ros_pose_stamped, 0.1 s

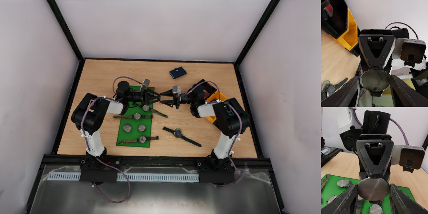R 300 -10 195, 1 100 0, 98 -1 20, 39. L 303 11 194, 0 -100 -1, -18 -1 98, 39. Camera -203 19 972, 50 -2 -87, 1 -100 3
right_pose: {position: {x: 0.2999, y: -0.0100, z: 0.1945}, orientation: {x: -0.452, y: -0.546, z: -0.547, w: 0.445}}
right_gripper: {position: 0.0387}
left_pose: {position: {x: 0.3031, y: 0.0110, z: 0.1937}, orientation: {x: 0.709, y: -0.064, z: 0.065, w: 0.700}}
left_gripper: {position: 0.0386}

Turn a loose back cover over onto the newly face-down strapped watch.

right_pose: {position: {x: 0.2996, y: -0.0101, z: 0.1943}, orientation: {x: -0.452, y: -0.546, z: -0.547, w: 0.445}}
right_gripper: {position: 0.0329}
left_pose: {position: {x: 0.3031, y: 0.0110, z: 0.1936}, orientation: {x: 0.709, y: -0.064, z: 0.065, w: 0.700}}
left_gripper: {position: 0.0363}
